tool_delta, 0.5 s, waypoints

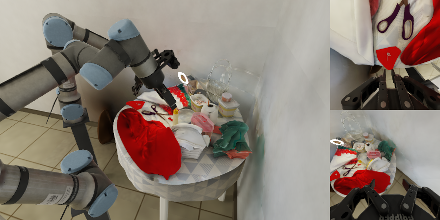R 13 410 610, 41 88 22, 45 1 -89, 87. L -207 723 1193, -32 94 14, -42 -1 -91, 21. Camera 820, 0 59 81, 100 0 0

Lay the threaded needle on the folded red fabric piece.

L499499498500500500501
